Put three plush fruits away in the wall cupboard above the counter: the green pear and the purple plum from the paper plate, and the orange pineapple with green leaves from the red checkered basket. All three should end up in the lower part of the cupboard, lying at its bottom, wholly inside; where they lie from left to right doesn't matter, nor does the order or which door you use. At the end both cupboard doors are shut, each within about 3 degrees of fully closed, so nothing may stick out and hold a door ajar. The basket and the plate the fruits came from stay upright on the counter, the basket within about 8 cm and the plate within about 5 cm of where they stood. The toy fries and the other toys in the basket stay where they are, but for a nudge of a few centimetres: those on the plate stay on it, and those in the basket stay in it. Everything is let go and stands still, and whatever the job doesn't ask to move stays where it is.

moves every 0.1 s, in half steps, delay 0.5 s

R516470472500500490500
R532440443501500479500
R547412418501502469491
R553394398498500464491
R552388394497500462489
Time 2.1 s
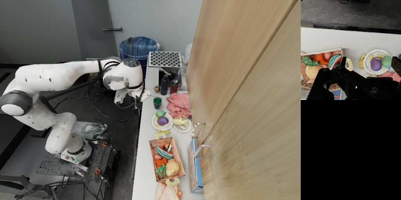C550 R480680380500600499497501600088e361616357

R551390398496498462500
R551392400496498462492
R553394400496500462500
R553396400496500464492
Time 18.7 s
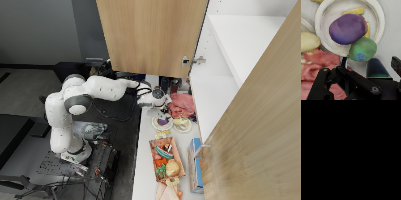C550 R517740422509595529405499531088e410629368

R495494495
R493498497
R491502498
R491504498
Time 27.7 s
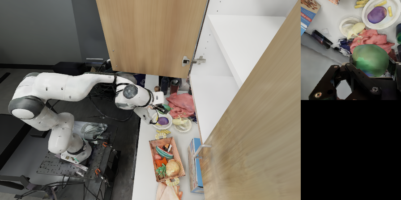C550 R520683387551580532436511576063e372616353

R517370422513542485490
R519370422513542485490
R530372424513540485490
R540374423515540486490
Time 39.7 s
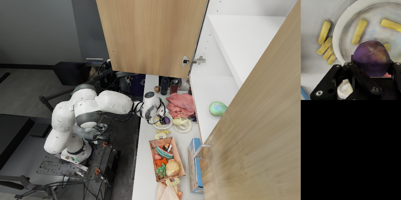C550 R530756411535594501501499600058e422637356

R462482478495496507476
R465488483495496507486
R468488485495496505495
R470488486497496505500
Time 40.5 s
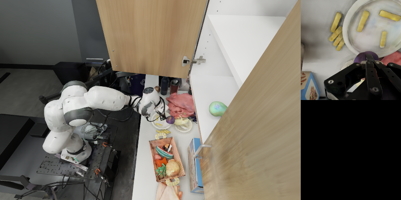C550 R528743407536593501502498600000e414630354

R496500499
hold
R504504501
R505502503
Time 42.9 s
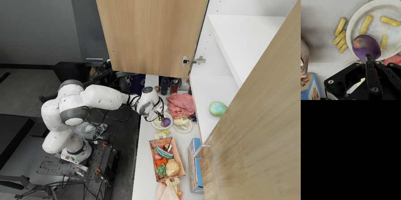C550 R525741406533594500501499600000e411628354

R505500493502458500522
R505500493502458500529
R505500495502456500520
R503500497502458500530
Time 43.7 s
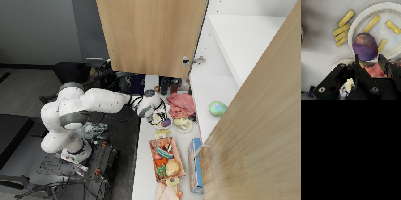C550 R526740405531595509469501595047e412629350

R504498499502482500500
R502500500500488500500
R498500498500494502500
hold
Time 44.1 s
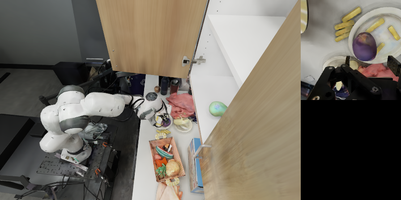C550 R527740404529594516450500587080e414630345

R497498497
R497498495
R497498495
R497500497
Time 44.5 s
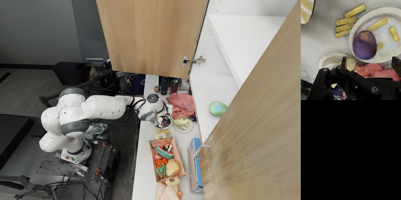C550 R528740405528594519443500582088e415632343

hold
hold
hold
hold
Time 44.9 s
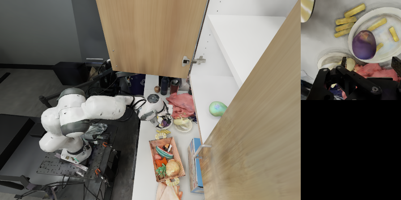C550 R527740405527594520442500582088e415632343

R505522505500492500500
R509546512500486500500
R514566517500484500500
R523580521500482498500
R530578522499486496500
R532572522501490494500
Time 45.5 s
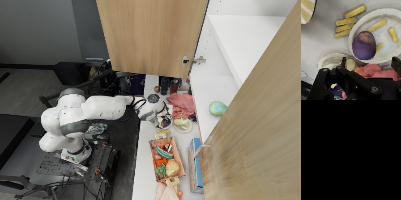C550 R527740404527594520442500581088e415632342

R531560520498494492500
R530550516498496492500
R525536513498498492500
R523526509498500492500
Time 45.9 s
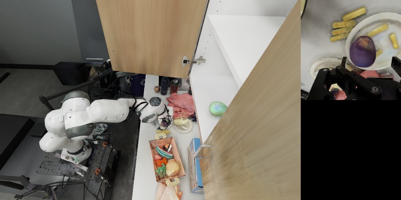C550 R527748406523595522436498577088e420636341

R520516506496500493500
R517510502496500493500
R515506503496502493500
R513506501496502493500
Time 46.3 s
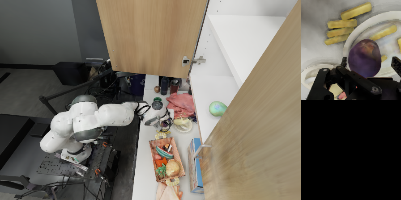C550 R529757408522595523434497575088e426642341

R511506502496502493460
R511506502497502495460
R509506502499502496460
R507504503499502496460
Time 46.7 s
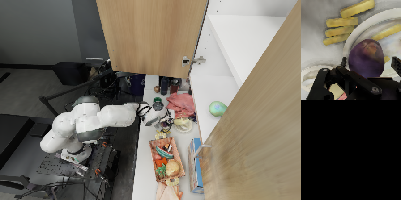C550 R530759409522595524433497574088e428643341

R504502501500502498460
R500502500500502500460
R500502500500502500460
R500502500500500500460
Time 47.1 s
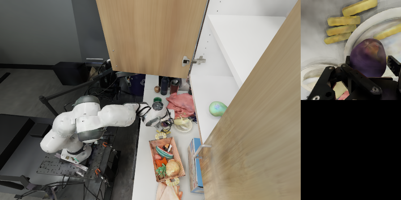C550 R531760409523595523433499574071e428644342

R498478500
R498454498
R492426492
R482404482
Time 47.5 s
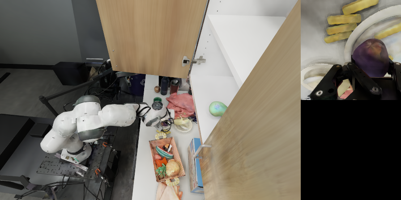C550 R532760409525594522434500575057e428644343

R471404470
R461414462497498505490
R455438465497496507490
R455460471497494507490
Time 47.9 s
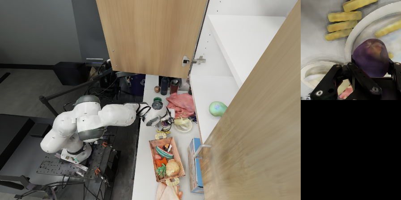C550 R533758410526594523434500575057e428643342

R459478481497494507490
R462490488497494507490
R465494491497494507490
R468494493499494506490
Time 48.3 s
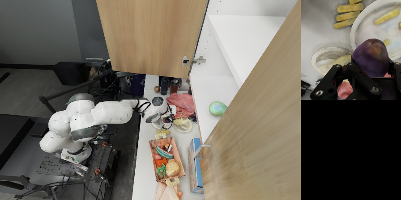C550 R534745408528593523436501576057e423638341

R470494493499494504490
R472492492499494504490
R475492491497496505490
R482494494
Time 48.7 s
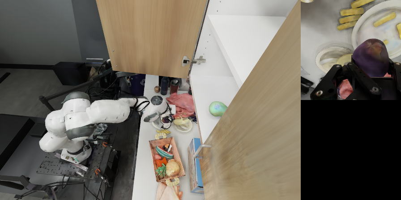C550 R533742405528593522436501577057e420636340

R491496496
hold
hold
R502502502
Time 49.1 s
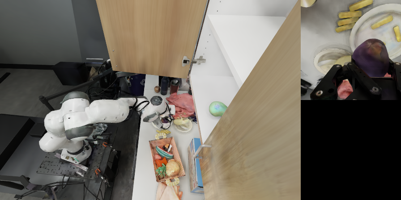C550 R530741405526594523434500576057e419635340

R504502501
R505502503
R505502503
R505502503
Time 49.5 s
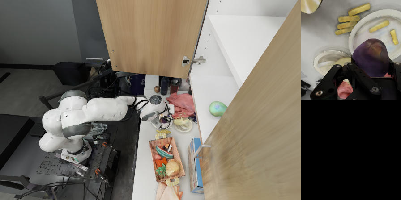C550 R528741404525594522434500575057e417633341

R505502503
R505502503
R505502503
R505502503
R505500503
R505500503
R505500503
R502500502
R502500502
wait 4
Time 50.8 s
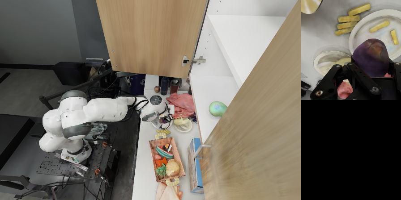C550 R528741404524594522434500575057e417633340

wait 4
R490460474501504496490
R480420449502508491490
R480384422503516487490
R476366403502520481490
R472366394498524480490
R470374392496526480490
R470386394494528481490
R473430416489522486490
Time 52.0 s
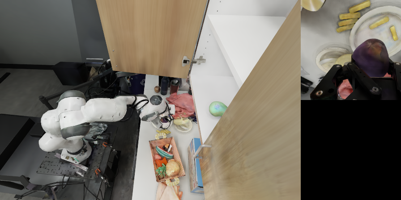C550 R530735403526593525436498576057e414632340

R472434414487522487490
R473426410489524486490
R479402396493528485490
R481382387494530483490
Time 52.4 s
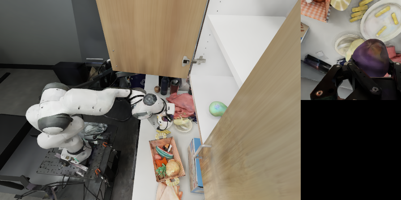C550 R530711391538588529444497583057e398622344

R482374393496530482490
R484370401500530482490
R485372405502528481490
R485374407504528483490
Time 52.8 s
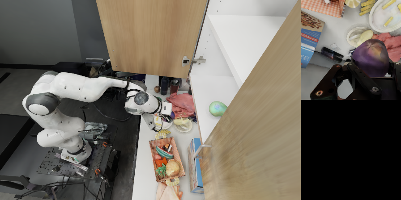C550 R530697380548584525453501588057e385618361

R488376408506528482490
R490378410509530484490
R490378412511530483490
R492378412511530483490
